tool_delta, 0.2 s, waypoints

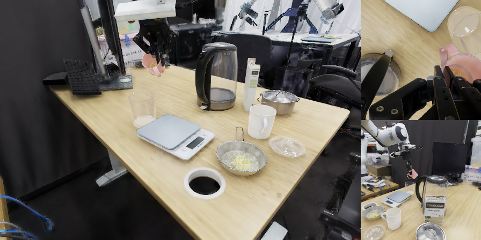R -64 135 613, 8 97 22, -99 6 11, 9. Camera 344, -1 49 87, 100 3 0

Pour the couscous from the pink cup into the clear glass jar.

R470536528507482504491
